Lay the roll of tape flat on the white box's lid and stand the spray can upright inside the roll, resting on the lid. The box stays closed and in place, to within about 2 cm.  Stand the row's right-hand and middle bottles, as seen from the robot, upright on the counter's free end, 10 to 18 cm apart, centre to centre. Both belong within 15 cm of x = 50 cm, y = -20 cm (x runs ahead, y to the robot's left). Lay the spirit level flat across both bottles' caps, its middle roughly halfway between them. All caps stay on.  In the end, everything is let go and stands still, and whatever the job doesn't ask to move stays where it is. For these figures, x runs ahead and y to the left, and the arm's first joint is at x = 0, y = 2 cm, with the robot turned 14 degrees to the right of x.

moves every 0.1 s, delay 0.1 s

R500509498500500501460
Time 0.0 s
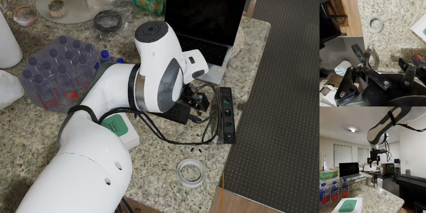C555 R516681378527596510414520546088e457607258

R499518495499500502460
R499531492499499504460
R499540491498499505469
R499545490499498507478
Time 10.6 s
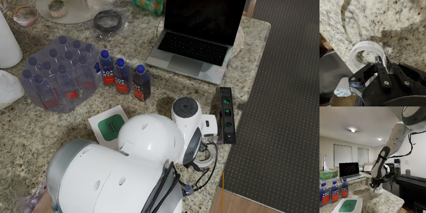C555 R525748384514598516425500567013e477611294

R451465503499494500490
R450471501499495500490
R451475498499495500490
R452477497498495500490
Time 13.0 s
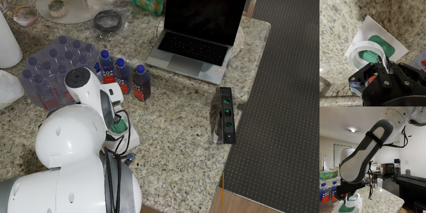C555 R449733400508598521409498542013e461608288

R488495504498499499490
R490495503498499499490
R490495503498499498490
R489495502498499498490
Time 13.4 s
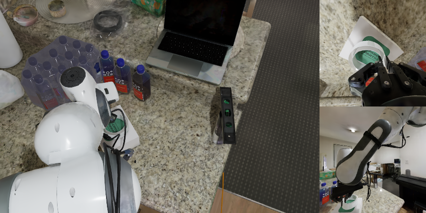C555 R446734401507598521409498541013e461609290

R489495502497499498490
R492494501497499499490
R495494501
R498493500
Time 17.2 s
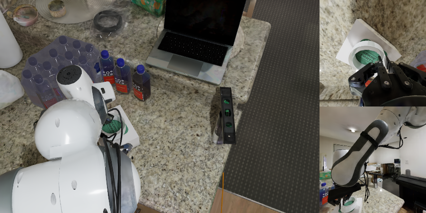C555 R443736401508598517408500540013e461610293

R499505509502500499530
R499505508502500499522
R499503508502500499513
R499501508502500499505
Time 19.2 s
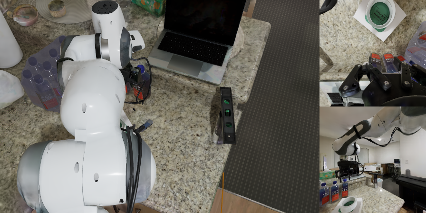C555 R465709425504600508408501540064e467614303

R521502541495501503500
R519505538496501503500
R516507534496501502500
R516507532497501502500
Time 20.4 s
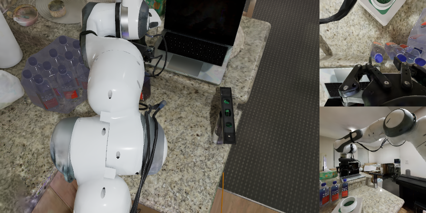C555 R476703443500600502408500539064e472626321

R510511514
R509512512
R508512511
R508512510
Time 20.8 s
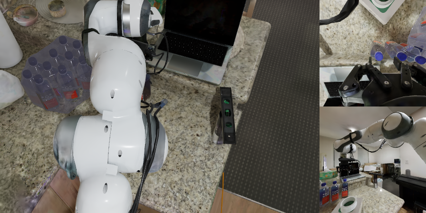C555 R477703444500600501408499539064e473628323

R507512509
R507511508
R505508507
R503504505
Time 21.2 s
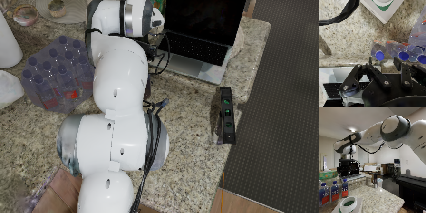C555 R478705446499600500408499539064e473630325

R501499502
R500497500
R500496498
R499497498
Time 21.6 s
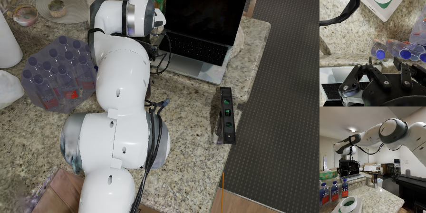C555 R479706447499600500408499540064e474632327

R499499497
R499500497
R500500497
R500500497
R500500497
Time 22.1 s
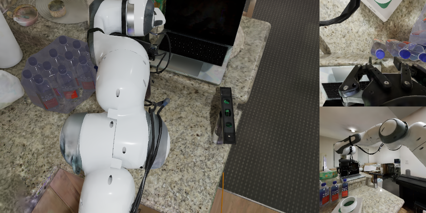C555 R479706447499600500408499540064e474632327

R500500497
R500500497
R500500497
R500500497
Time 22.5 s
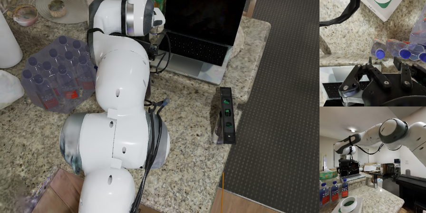C555 R479706447500600500408500540064e474632327

R500500497
hold
hold
hold
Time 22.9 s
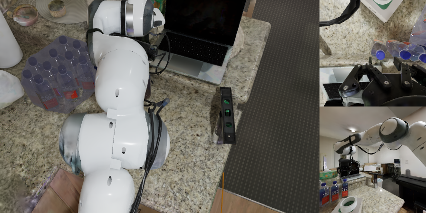C555 R479706446500600500408500540064e474632327

hold
R501500502
R501500502
R501500502
R501509502
R501518503
R501527503
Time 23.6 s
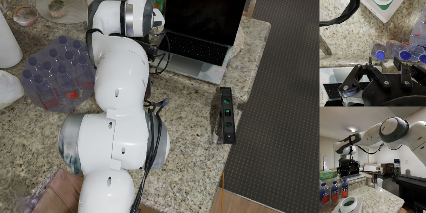C555 R478706446500600499408500540064e474631326

R501532503
R501530504
R501526504
R501517505500500500460
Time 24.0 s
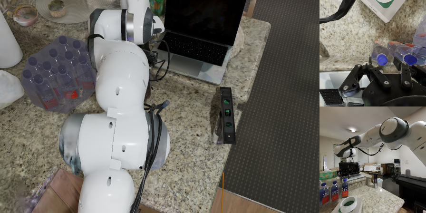C555 R478714445500600499408500540064e474631326

R502510506500500500460
R501506507501500500460
R501504507501500500460
R501504507501500500460
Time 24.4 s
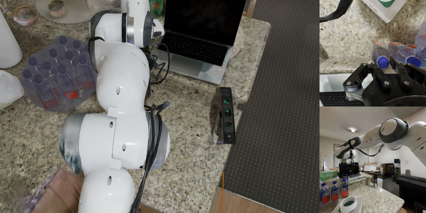C555 R479716445500600499408501540038e474632327

R501504507501500500466
R501504506501500500470
R501504506501500500470
R500504505500500500470
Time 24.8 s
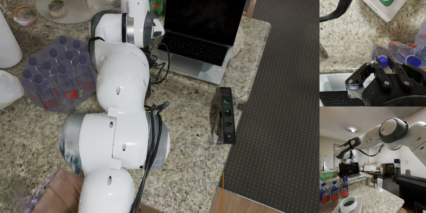C555 R479716446500600500408501540030e474632327

R500504504
R500504504
R500504503
R500504502
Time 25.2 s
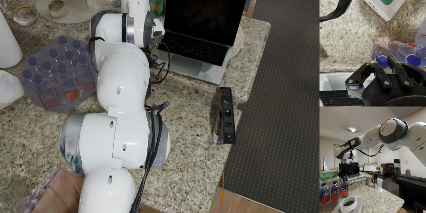C555 R479716446500600500408500540030e474632327

R500489501
R501474500
R513469492
R525467483
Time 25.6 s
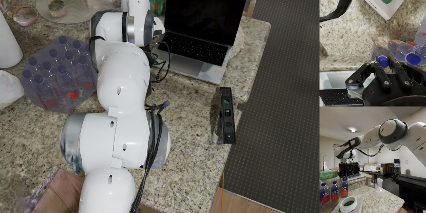C555 R479715447501600501408500540030e474632327

R524473481
R529479474
R531485469498497501490
R534490463498496501490
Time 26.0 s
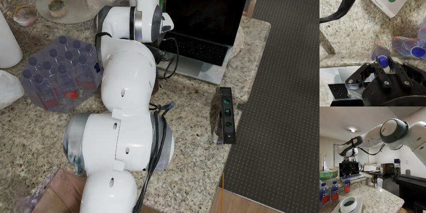C555 R488710446501600501410501543030e476631325

R537493459498496502490
R537494459499497502490
R535495460500497502490
R533496460500497503490
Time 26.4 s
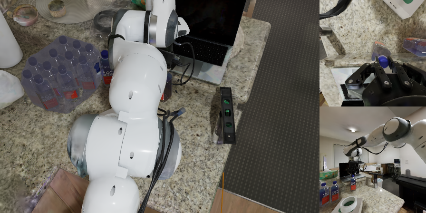C555 R501710439503600499409503542030e479628321

R531496460500497503490
R531496461500497504490
R528496463501497504490
R518495470501497504490
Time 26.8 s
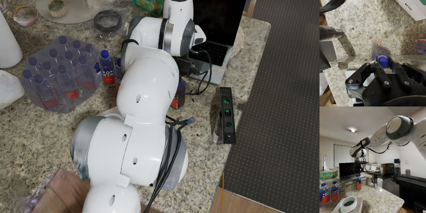C555 R512712432503600498410503542030e482625317

R513495473501497503490
R509494475501497503490
R507494477502497503490
R507493478502497503490
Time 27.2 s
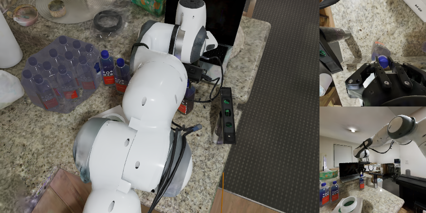C555 R522713426503600498410503542030e484623314

R504493481502497503490
R502492482501497504490
R499492484501497504490
R499492485501497504490
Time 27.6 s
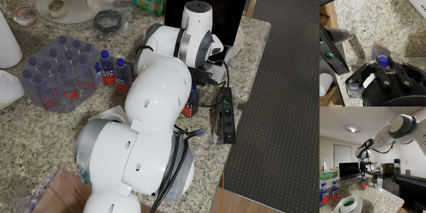C555 R526714423503600498409503542030e484622313

R499492484501497503490
R499492484502497503490
R498492485502497503490
R496491487502497503490
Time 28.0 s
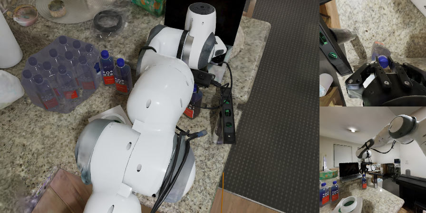C555 R528714422503600498409503542030e485622312

R493491488501497504490
R492490490501497504490
R491490490501497504490
R492490490501497503490
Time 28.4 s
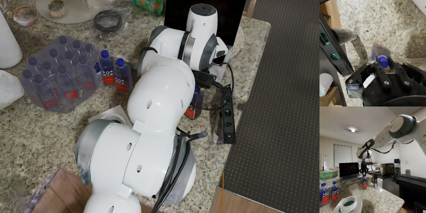C555 R528715421503600499409503542030e485622312

R493491490501498503490
R495493491
R497496494
R499500497
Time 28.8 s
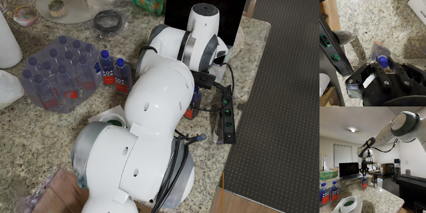C555 R527712419500600500408500540030e484620310

R499502499
R500503501
R500502502
R501501503
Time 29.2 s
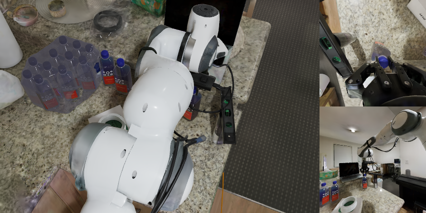C555 R526712418500600500408500540030e483619308

R501501503
R501501503
R501501503
R501501503
R501501503
R501501503
R501501503
R501500503
R501500504
R501500504
R501499503
R500500502
hold
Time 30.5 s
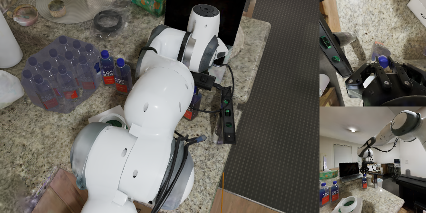C555 R527712418500600500408500540030e484620309

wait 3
R499503499
R499507499
R499510499
R499513499
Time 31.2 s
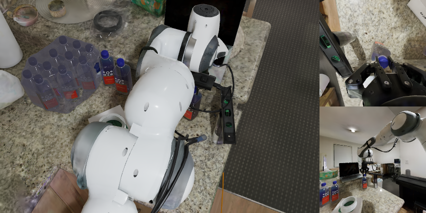C555 R527713419499600499408500540030e484620309

R499514499
R499514499
R499510498
R499507497
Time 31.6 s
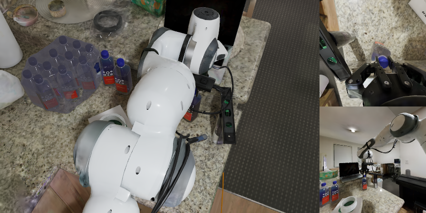C555 R527716419499600499408499540030e485621310

R498504496501500499534
R499504496501500499534
R498503495500500499533
R498501495500500499525
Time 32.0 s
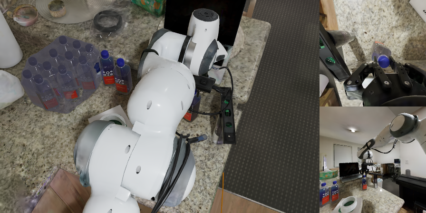C555 R527717419499600500408499540043e485621311

R499495496500500499517
R500491497500500499508
R499475497
R499461498
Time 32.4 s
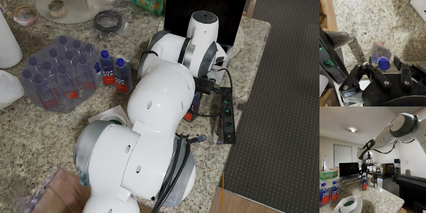C555 R526718419499600500408499539064e484621310

R487455504500496499500
R475455509499492499500
R475466508499492500500
R470477511498491500500
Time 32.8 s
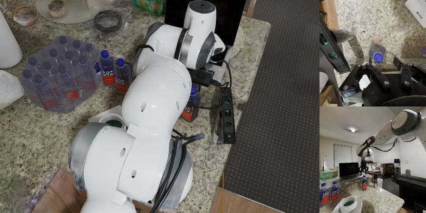C555 R523709421500600502407499537064e483619309

R469486513498490500500
R466490516497489500500
R463492519497489499500
R463495522497489499500
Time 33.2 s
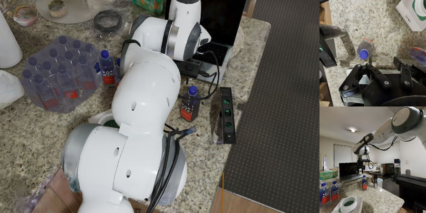C555 R513706425499600502405499530064e480619309

R464497524498489498500
R466498525498489498500
R467498525498489498500
R467497525497490498500
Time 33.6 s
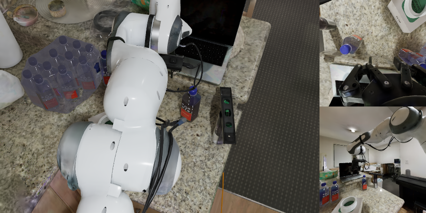C555 R498705432499600502402498520064e478621313

R467497526497490498500
R466497526497490499500
R466497527498490499500
R466498527498490498500
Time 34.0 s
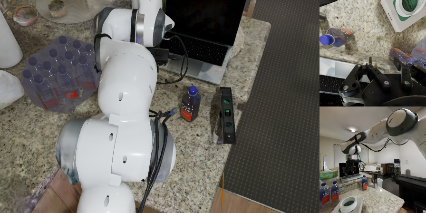C555 R485706439499600501401498510064e476624318

R467498527498490498500
R466498528498490498500
R468497527498490498500
R479497522498492498500
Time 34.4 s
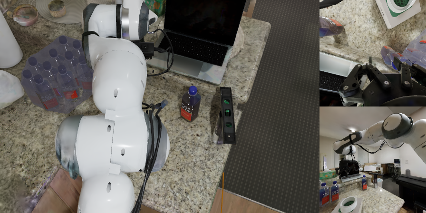C555 R472706445499600501400499501064e473629324

R484497519498493498500
R488497517498494498500
R490496515499494499500
R491496514499495499500
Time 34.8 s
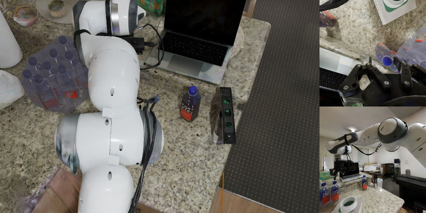C555 R465707450499600501400499496064e471634329

R494496511499495498500
R497496509498496498500
R498496508498496498500
R498496508498496498500
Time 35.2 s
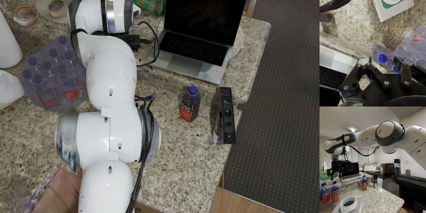C555 R461707453498600501400499493064e469637332

R498496508499496498500
R498496508499496498500
R499496506499497498500
R502496504499497498500
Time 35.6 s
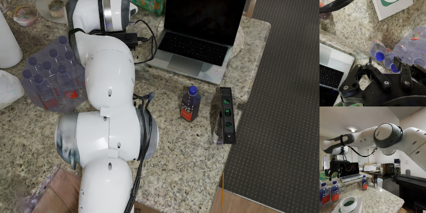C555 R458707454498600501400498491064e468640334

R504496503499498498500
R506496502498498498500
R507496501498498498500
R507496501499498498500
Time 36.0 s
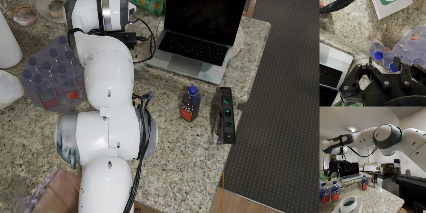C555 R457707455498600501400498490064e468641335

R506496501499498498500
R505496502
R503497502
R501498502
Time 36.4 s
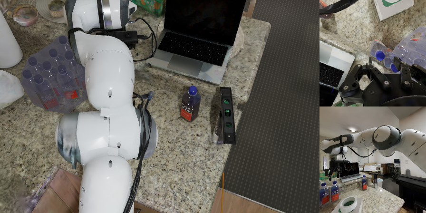C555 R459706455500600500401500489064e468642335

hold
hold
hold
hold
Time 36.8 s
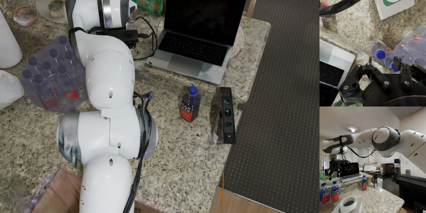C555 R459706456500600500401500488064e468643336

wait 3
R501508499
R501517499
R501526499
R501532499
R502530500
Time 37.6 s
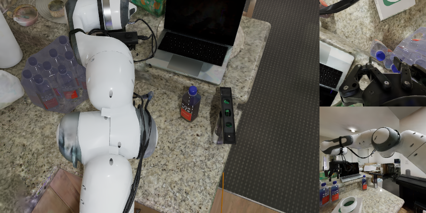C555 R458710455500600499401500488064e468644336

R503526499
R504516499501501500460
R504509499502501500460
R504504499502501500460
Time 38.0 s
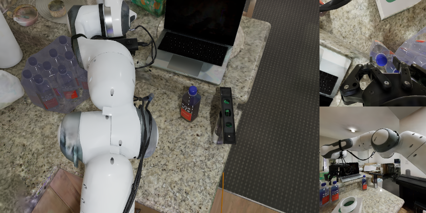C555 R458716456500600498401500487060e468644337

R504502499502501500460
R503502498501501500460
R503502498501501500467
R503502497501501499469
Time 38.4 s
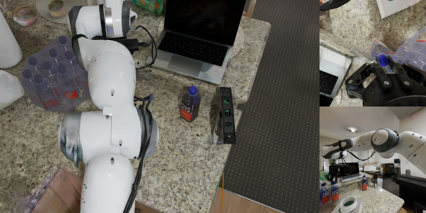C555 R458717456500600499401500488031e468644337

R502502496500501499469
R501502495500501499469
R501502495
R501502496
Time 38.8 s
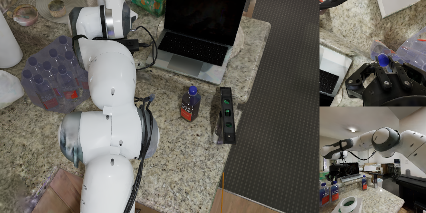C555 R459717456500600500401500488031e469643336

R501502497
R500502498
R501487498
R501472498
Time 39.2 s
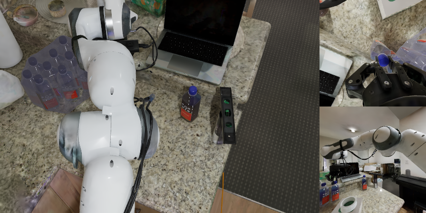C555 R459717455500600500401500488031e469642335

R509467487
R516464476
R515471477
R518480468
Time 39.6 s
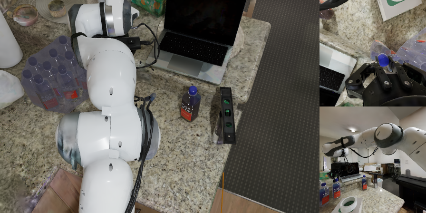C555 R462711453502600501401502490031e469638332

R518488464499498502490
R519494460500498503490
R520496457500497504490
R520496456501497504490
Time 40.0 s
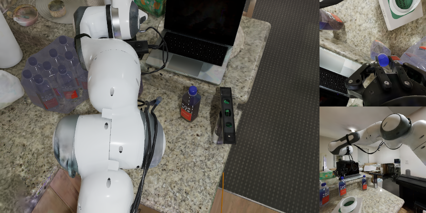C555 R471708443504600499400503492031e472629324

R520495456501496504490
R519495456502496504490
R519494457502496503490
R519494458502497503490
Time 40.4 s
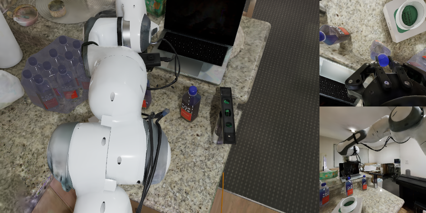C555 R479710430503600497400503492031e473621314

R519494460503497503490
R519494462503496503490
R519494463503496503490
R519493464503496503490
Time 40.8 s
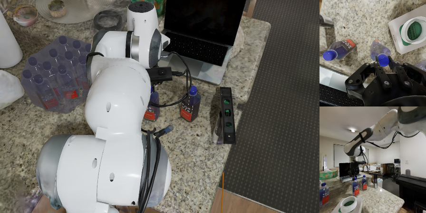C555 R488712417503600497400503492031e473615303

R518493467503496503490
R511491478504496503490
R508491484504496503490
R505491489504496503490
